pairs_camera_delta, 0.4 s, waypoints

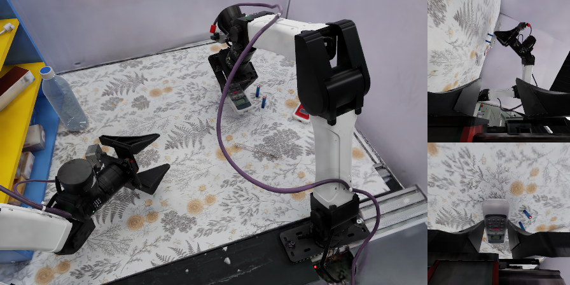R 54 -154 877, -18 24 95, 90 -35 26, 55. L -126 22 680, 54 -58 61, -18 -79 -59, 83. Camera 702, 0 -57 -82

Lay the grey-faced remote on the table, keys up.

R: position x=+10 y=+27 z=+31 rotation rx=-2.8 ry=+2.1 rz=-1.4 grip=-15 | L: rotation rx=-0.1 ry=+0.0 rz=+0.0 grip=+1
